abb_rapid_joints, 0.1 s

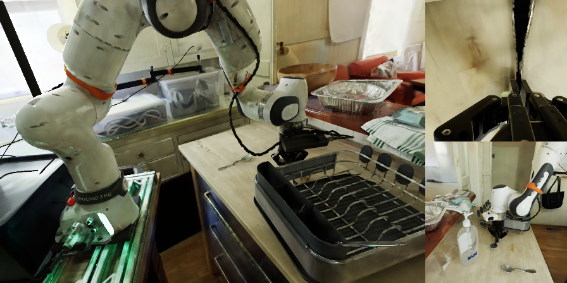R joints -8 40 20 -113 -25 148 -62, 586 134 12, 0 0 -100, -100 -1 0, 8. Camera 284 -546 509, 5 90 -43, 99 -11 -11
MoveAbsJ [-8.3,39.7,20.2,-112.6,-24.6,148.5,-62.2], vmax, fine, tool0;
g_MoveTo 8.5;

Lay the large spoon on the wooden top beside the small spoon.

MoveAbsJ [-9.6,34.3,23.1,-114.3,-22.1,144.8,-62.7], vmax, fine, tool0;
g_MoveTo 0.1;
